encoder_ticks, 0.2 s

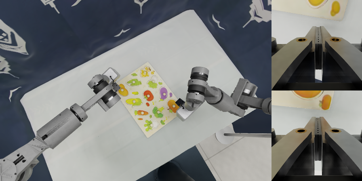R joints -59 106 73 -111 14 144 32, 273 -169 46, -12 -15 -98, 25 -96 12, 0. L joints 1 85 -1 -65 -82 60 87, 568 41 47, 25 -17 -95, -22 95 -22, 0. Camera 312 63 838, 20 -11 -97, -49 -87 0
1377,3250,2879,786,2207,3686,2412,0,2054,3014,2032,1304,1118,2729,3042,0

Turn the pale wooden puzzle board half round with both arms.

1359,3265,2853,808,2209,3654,2516,0,2068,3031,2050,1331,1136,2686,3118,0
